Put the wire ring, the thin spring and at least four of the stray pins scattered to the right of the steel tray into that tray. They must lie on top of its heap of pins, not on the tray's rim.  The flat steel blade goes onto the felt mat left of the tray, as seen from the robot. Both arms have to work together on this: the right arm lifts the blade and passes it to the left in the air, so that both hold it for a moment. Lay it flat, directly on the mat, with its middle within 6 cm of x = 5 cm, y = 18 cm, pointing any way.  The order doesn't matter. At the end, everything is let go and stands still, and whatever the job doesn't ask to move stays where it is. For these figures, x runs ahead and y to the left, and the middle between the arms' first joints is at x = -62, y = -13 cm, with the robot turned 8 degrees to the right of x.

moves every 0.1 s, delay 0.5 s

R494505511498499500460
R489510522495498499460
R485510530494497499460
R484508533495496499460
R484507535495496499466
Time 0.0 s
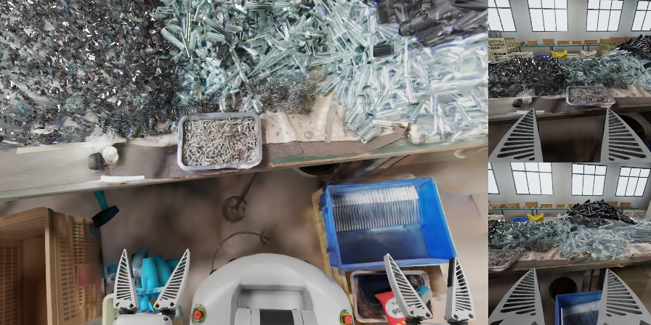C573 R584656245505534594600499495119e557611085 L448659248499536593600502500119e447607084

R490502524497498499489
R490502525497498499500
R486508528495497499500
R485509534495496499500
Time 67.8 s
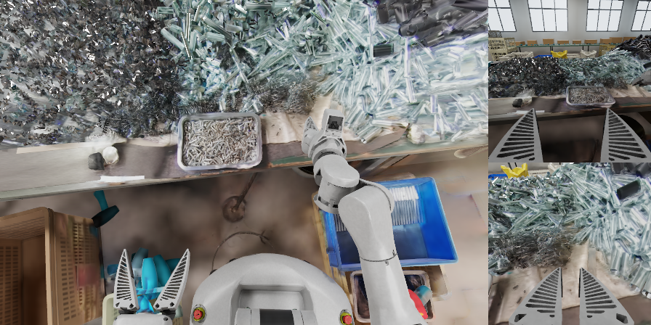C573 R549695341511568573599501484031e555643200 L448659248499536593600502500119e447607084

R505513504499503500500
R505510503499503500500
R504507503
R504505503500502500500
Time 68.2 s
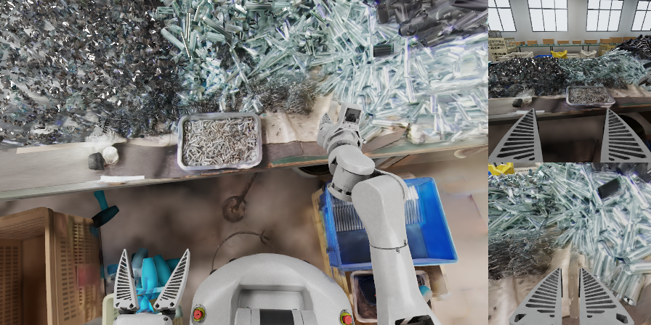C573 R560696345516569571598500478031e557640204 L448659248499536593600502500119e447607084

R504504502
R503503502500502500500
R504504502
R503503502
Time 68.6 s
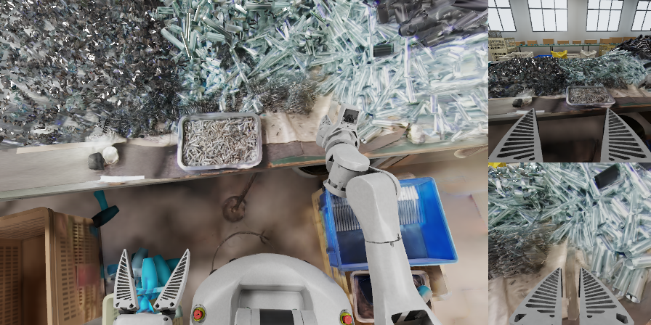C573 R562702345519571568596500474031e555638206 L448659248499536593600502500119e447607084

R504503502500502500500
R503501502
R502499502
R501498502
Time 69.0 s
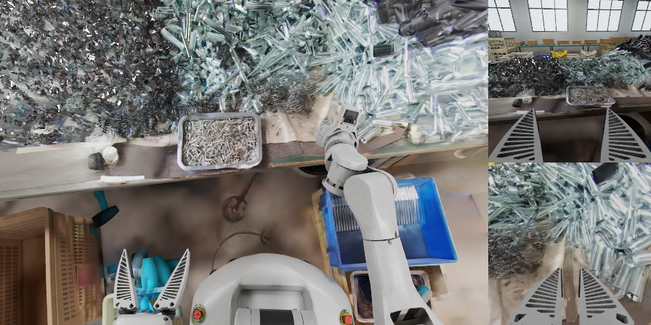C573 R563705346520571567596500472031e555638207 L448659248499536593600502500119e447607084

R502498501
R502498501
R502498501
hold
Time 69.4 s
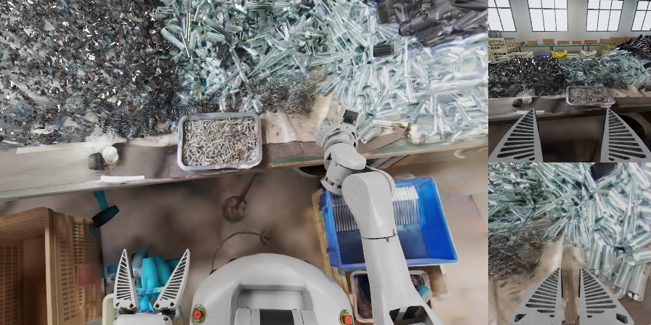C573 R564706346521572567595500470031e554637207 L448659248499536593600502500119e447607084

hold
hold
hold
R498500501
R496501502
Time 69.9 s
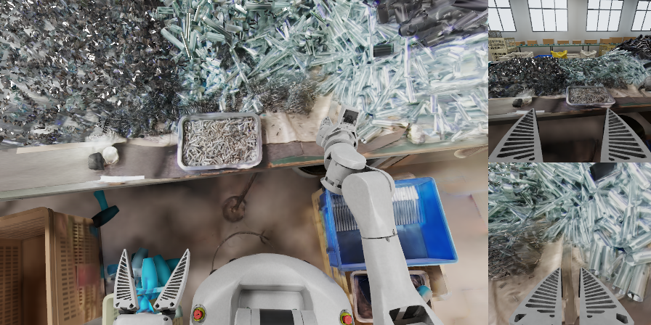C573 R564706346521571567595500470031e554637207 L448659248499536593600502500119e447607084

R497503501
R498504500
R498504500
R497503500
R497503500
R497503500
R497503500
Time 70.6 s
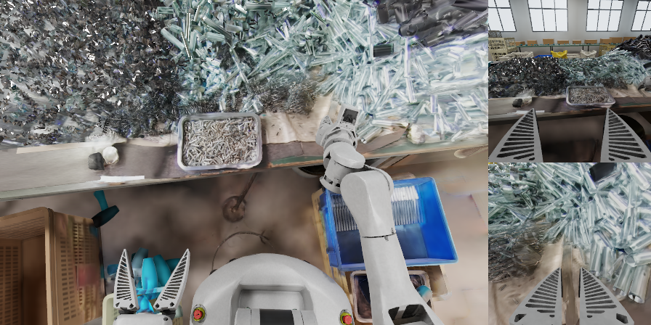C573 R564706347522571567595500469031e554636208 L448659248499536593600502500119e447607084

R497502500
R497502500
R497502500
R497502499
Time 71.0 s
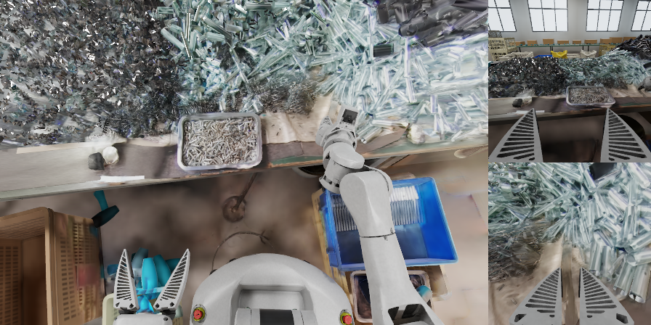C573 R564707347522571567595500469031e554636208 L448659248499536593600502500119e447607084

hold
R499501499500499500495
R500501500500499500495
R501502499500500499495
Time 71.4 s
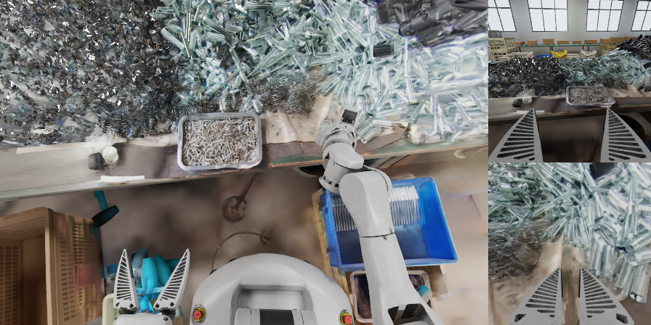C573 R564708347522571567595500469031e554636208 L448659248499536593600502500119e447607084

R500503498500500499495
R500502499500500500495
R500501500500500500495
R500501500500500500495
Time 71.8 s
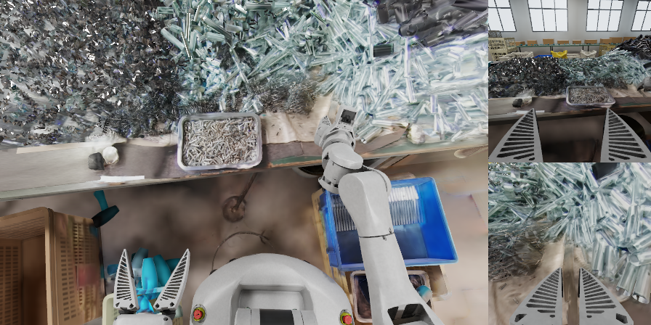C573 R563707347521571567595500470028e554636208 L448659248499536593600502500119e447607084

R500501500500500500495
R500501500500500500495
R500501500500500500509
hold
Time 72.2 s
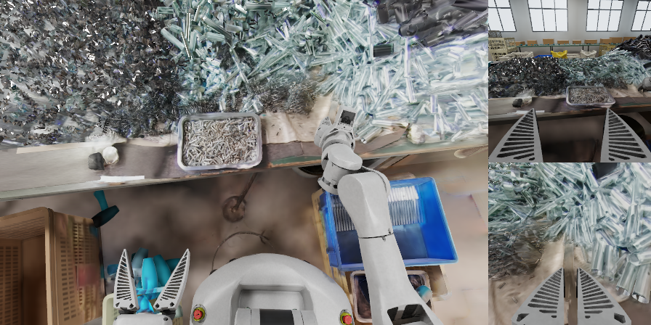C573 R563708347521571567595500470021e554637208 L448659248499536593600502500119e447607084

hold
R500499499
R500497499
R500495498
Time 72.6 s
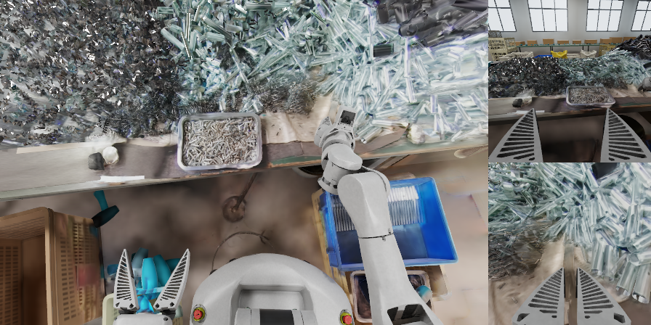C573 R563708347521571567595500470020e554637208 L448659248499536593600502500119e447607084

R500493498
R498490494
R498488490
R496483485
R495480481
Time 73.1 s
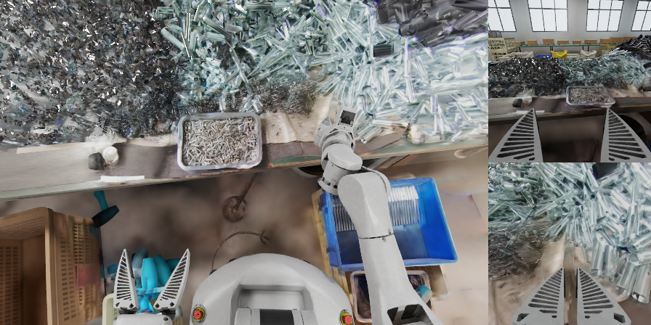C573 R563707347521571567595500470021e554637207 L448659248499536593600502500119e447607084

R494474482
R495471484
R497480491
R498493497
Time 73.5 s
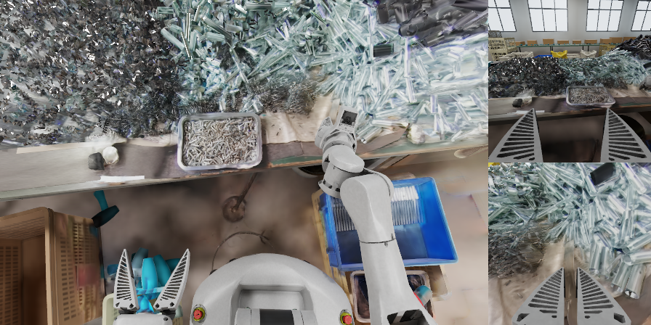C573 R563703344522571567595499470021e553639205 L448659248499536593600502500119e447607084

hold
hold
hold
R496497496501496499500 L502501506500503503460
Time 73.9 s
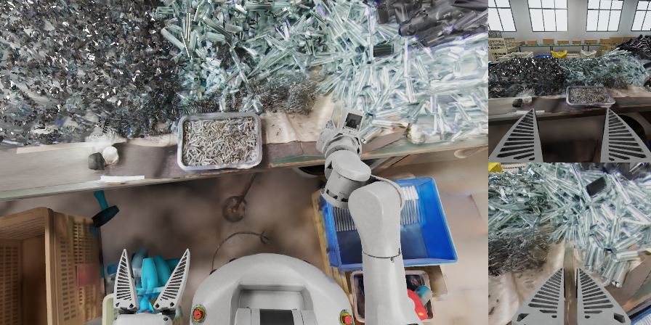C573 R561693338522571567595499470021e551641201 L448659248499536593600502500119e447607084

R491494493502492498500 L504503513499506506460
R485493488503487495500 L508505520499510509460
R483491485504484493500 L510504525499512511464
R483492485505483493500 L510504527499513512473
R484494486505483493500 L510504528499513512494
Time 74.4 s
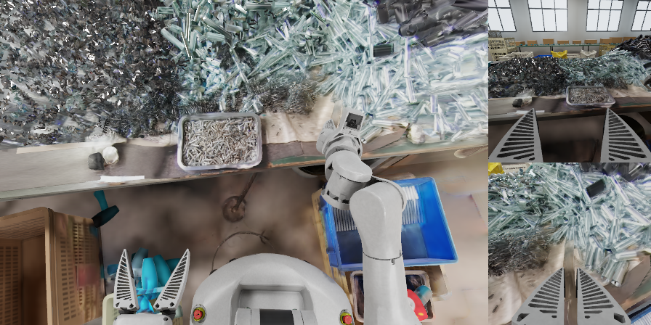C573 R560692337521570568596499471021e551641200 L448659248499536593600502500110e446608085

R484496488505483493500 L509505528499513512500
R484496490505483493500 L509504528499513513500
R484496494505483492500 L509504528499513513500
R484495496505483492500 L508503528500513513500
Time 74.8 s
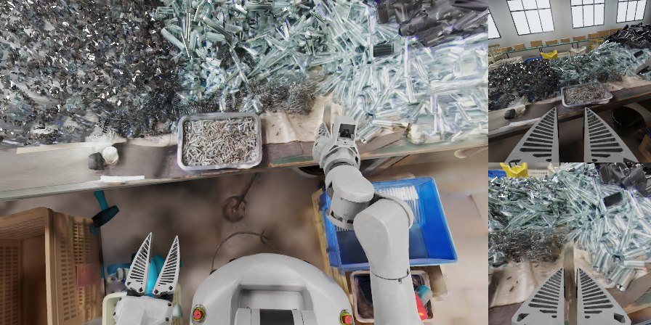C573 R553688333512566574599494489021e558647194 L451661255507538592598515486041e437617092

R485494498506483493500 L507504527500513512500
R485493501507483493500 L507504527499513512500
R484494501506483492500 L507504528499512513500
R484493501506483492500 L506503528500512513500
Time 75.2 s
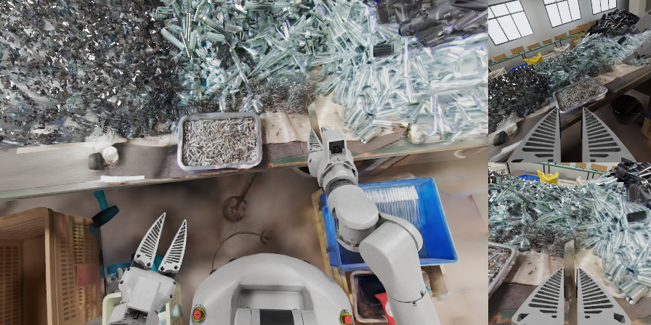C573 R544687328498560580598485514021e572651188 L455664265517542589590530469038e423626106

R483492502507483493500 L507503528499512513500
R483493502507483494500 L507503528499512513500
R483493501506483493500 L505502528500512513500
R484494502506483493500 L504502528500512513500
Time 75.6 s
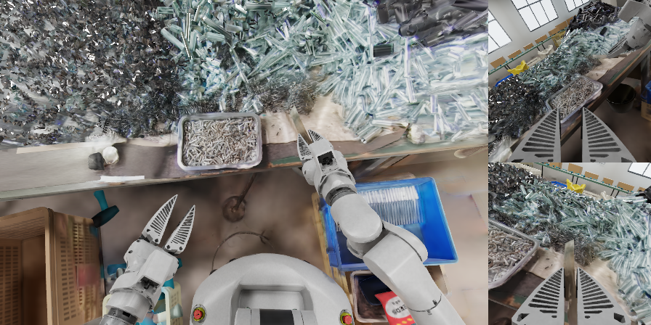C573 R535687326484556581590474536021e587650187 L459666275526546585577543453038e410629123

R483493502506483493500 L506501529500513513500
R483493502506483493500 L505499530500513513500
R482493502507482493500 L504498531501513513500
R482493502507482493500 L504497531501512513500
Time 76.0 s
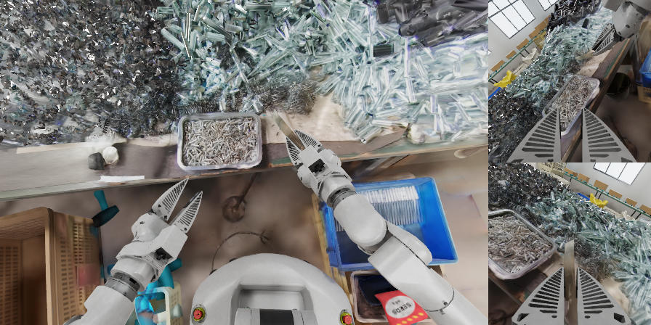C573 R526686325468553579575463555021e598645189 L463669285531553579560554440038e399626143

R482494502506483493500 L503497531501512513500
R482493502506483494500 L503494533501512513500
R481493501506483494500 L503494534501512512500
R480494501506483493500 L503491536502512512500
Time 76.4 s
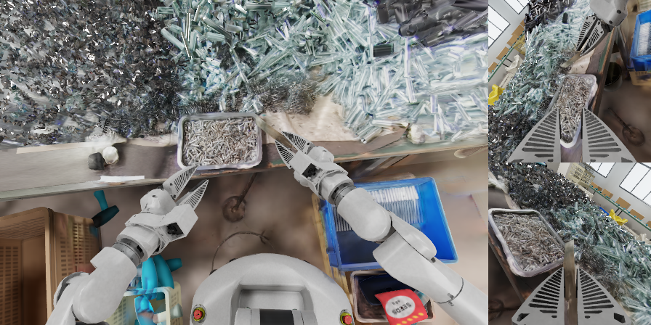C573 R518685324454551573555453568021e605639193 L467672294536560572538561430038e393619161

R479493501506483493500 L507494537502512512500
R480493501506484495500 L511495535502511510500
R486494501504489497500 L510491527502507506500
R494496501502495498500 L511495519501503503500
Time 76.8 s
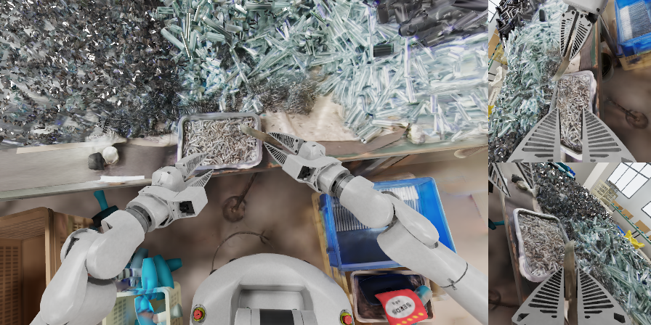C573 R510685323442551563532443576021e607635198 L471676303537568563514563424038e393612178

R498497501 L512502513501502502500
L512503510
L510502508500502501500
L509502507
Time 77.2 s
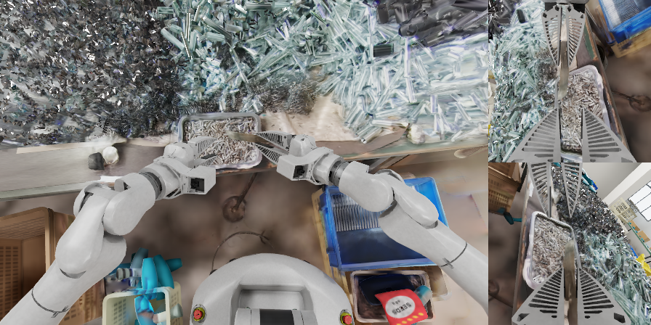C573 R502684322433553553511436577021e605631204 L474678314536573558492564424038e397610193

L506501506
L505502504
L505502504500501501500
L505501504
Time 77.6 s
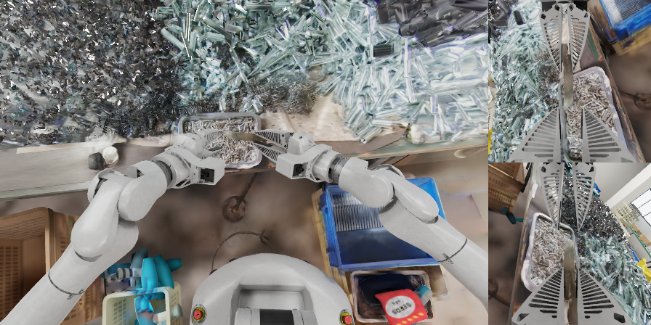C573 R501683323433553552508436576021e604631206 L478679319536574557488564424038e400612199

L505501504
L504502503
L502501502
hold
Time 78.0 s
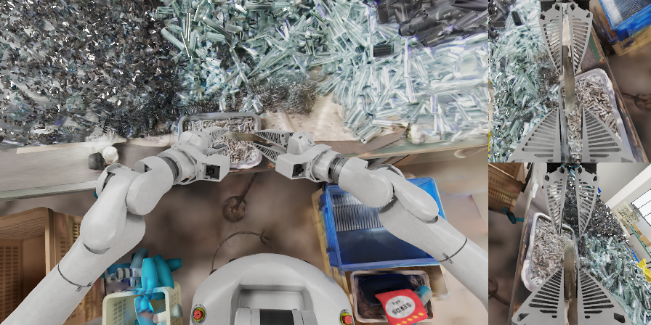C573 R501683322433553552508435576021e604631206 L481680320536574557487564424038e402613201

hold
hold
hold
hold
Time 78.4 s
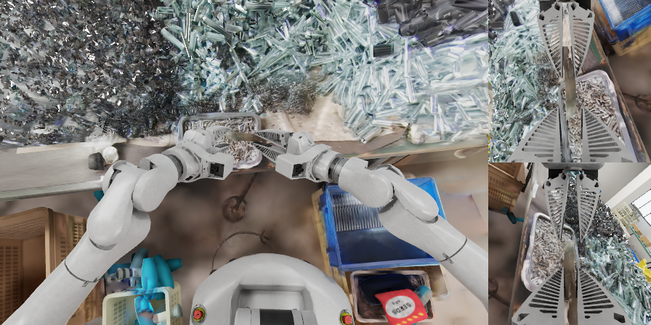C573 R501683322433553552507435576021e604631206 L483681321536574557487564424038e404613203

L504503501500499499500
L507506501500498498500
L507507502500497498500
L505507502500497498500
L503504502500497498500
L500504502500498499495
L499505503500499500495
L499506504
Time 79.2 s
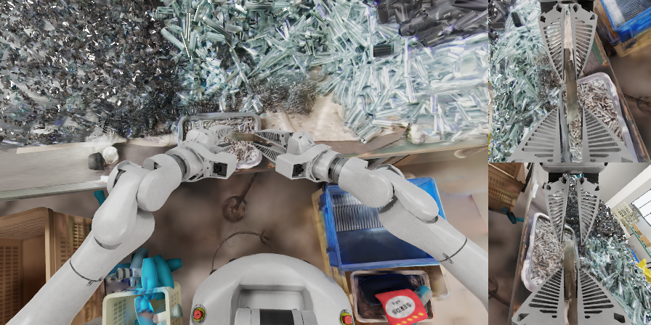C573 R501683322433553552507435576021e604631206 L484681322536574557488564425038e405614203

L500503504
L500501504
L500500503501500500495
L500500502501500500495
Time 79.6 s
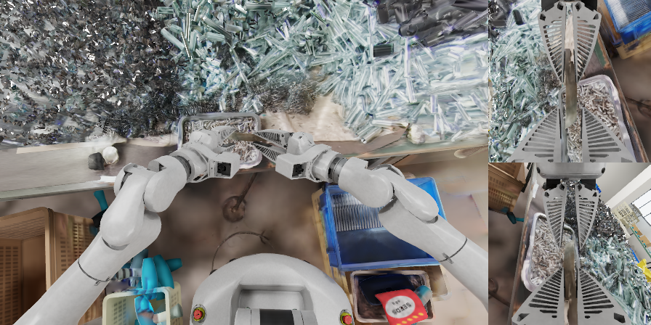C573 R501683322433553552507435576021e604631206 L486683323536573558491564424035e406616204

L500499502501500500492
L500500501500500500492
L500500500500500500492
L500500500500500499492
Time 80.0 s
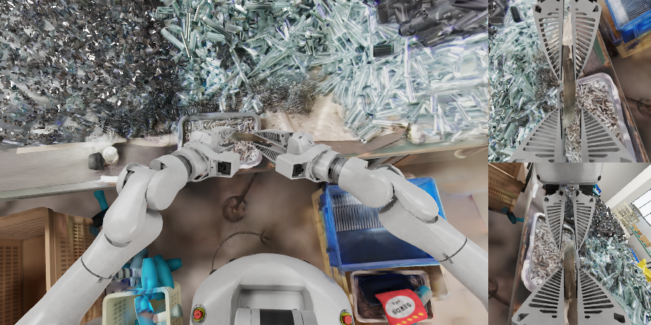C573 R501683322433553552507435576021e604631206 L486685324535574558491564424033e407617204

L500500500500500499495
L501500500500500500495
L501499500500500500506
hold
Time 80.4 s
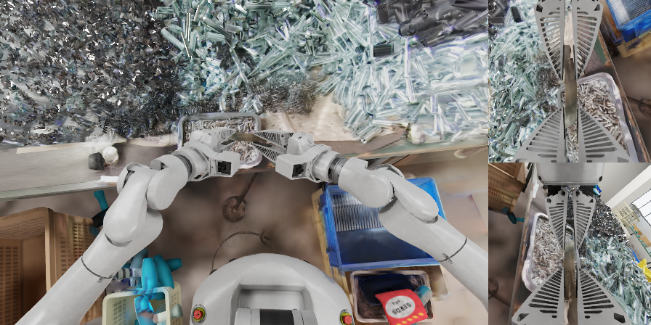C573 R501683322433553551507435576021e604631206 L486685324535573558491564424023e407617204

hold
hold
R500500500500500500515
R500500500500500500515
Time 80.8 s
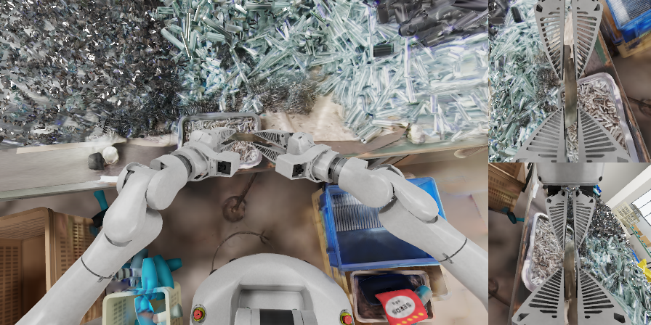C573 R501683322433553551507435576021e604631206 L486685324536573558491565424022e407617204

R500500500500500500509
hold
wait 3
R505495496 L486501500
R510490492 L473501500
